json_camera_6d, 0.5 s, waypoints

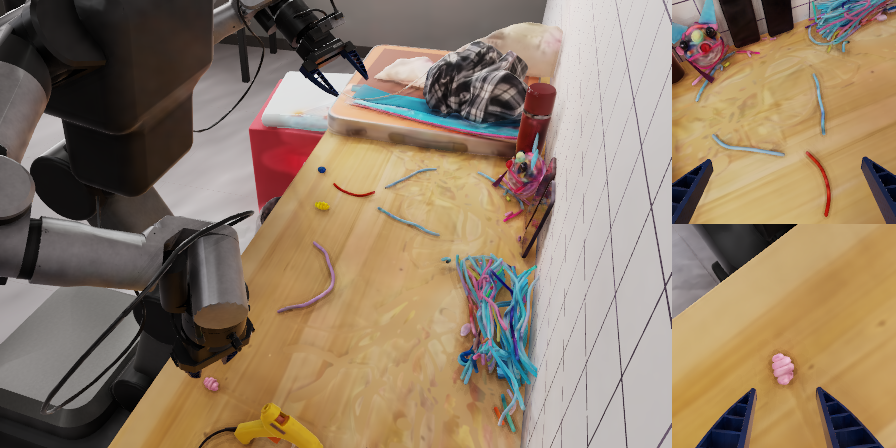R -199 231 962, -20 58 79, 81 -36 46, 41. L 29 -322 1375, 64 77 -7, -65 49 -58, 102. Camera 831, -1 -80 -61
{"right": {"position": [-0.199, 0.231, 0.962], "rotation": [-0.555, -0.732, 0.396, 0.809, -0.363, 0.463], "gripper": 0.041}, "left": {"position": [0.029, -0.322, 1.375], "rotation": [0.411, -0.413, -0.813, -0.654, 0.488, -0.579], "gripper": 0.102}}

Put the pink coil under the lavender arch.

{"right": {"position": [-0.206, 0.267, 1.000], "rotation": [-0.714, -0.640, 0.283, 0.650, -0.457, 0.608], "gripper": 0.042}, "left": {"position": [0.029, -0.322, 1.375], "rotation": [0.411, -0.413, -0.813, -0.654, 0.488, -0.579], "gripper": 0.102}}
